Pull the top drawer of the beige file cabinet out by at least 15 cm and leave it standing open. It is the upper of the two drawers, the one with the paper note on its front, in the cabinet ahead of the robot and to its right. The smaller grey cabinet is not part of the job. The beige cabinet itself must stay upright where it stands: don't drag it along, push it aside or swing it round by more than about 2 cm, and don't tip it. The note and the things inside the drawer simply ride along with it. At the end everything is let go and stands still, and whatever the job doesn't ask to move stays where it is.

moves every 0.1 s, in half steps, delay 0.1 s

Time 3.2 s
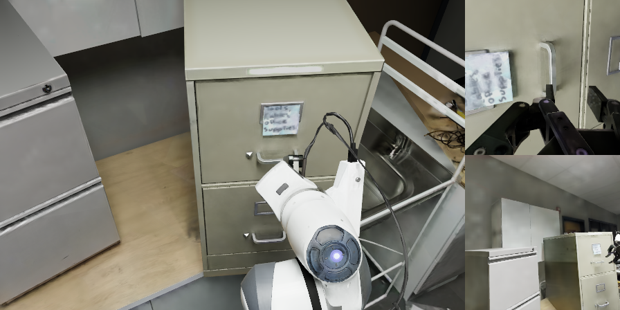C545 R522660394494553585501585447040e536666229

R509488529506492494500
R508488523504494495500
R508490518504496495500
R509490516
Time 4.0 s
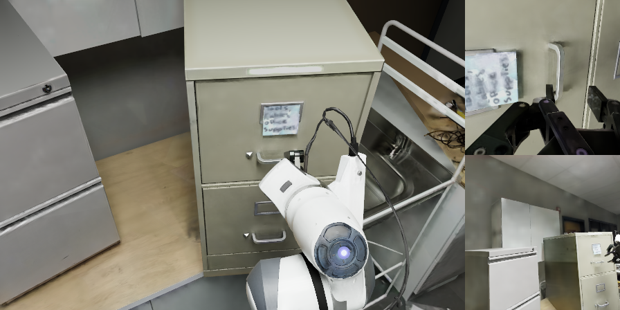C545 R523659397492551586505586450040e539667232

R501498506
hold
hold
hold
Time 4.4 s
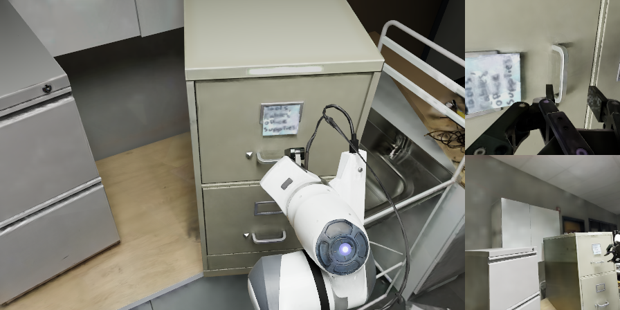C545 R524659398492550586505586450040e539666233

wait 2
R497516523
R493528541
R490530544
R488532548
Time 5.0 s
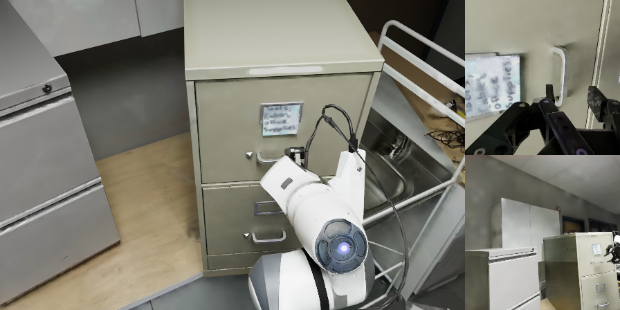C545 R523661402492550586506587451040e539664235

R490526547
R493522545
R495518540497504504500
R497514531498506505500
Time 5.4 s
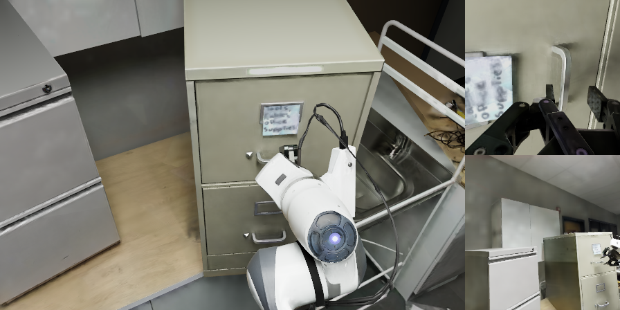C545 R522665408491550586508586450040e539660240

R498510526498506505500
R499508523500504504500
R498508522
R498510522
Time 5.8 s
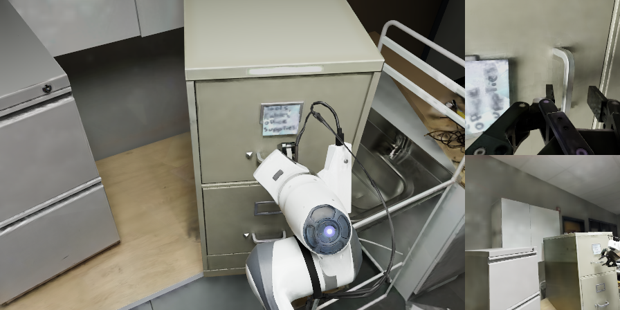C545 R522667411492550586507586450040e539657243

R497510520500504504500
R498506517498504505500
R498504513498504505500
R498500508498504505460
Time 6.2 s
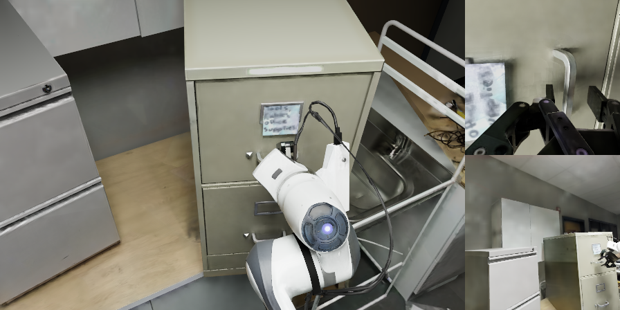C545 R522668413492551586508586450040e539656245

R498500505500504504460
R499500503500504504462
R499500503500504504472
R499500503500504504480
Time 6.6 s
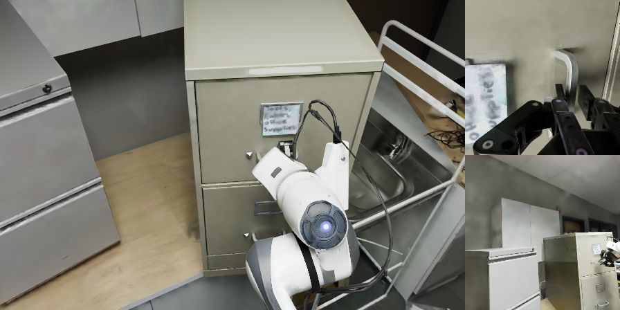C545 R521668414492550586506587450012e539656245

R500504500497502504489
R500504500498502501488
R500504500498502501488
hold
hold
hold
R500504500
hold
hold
hold
R500504500
hold
R500504500
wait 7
R502504487
R502504474
R505504447
R507504418
R511504388
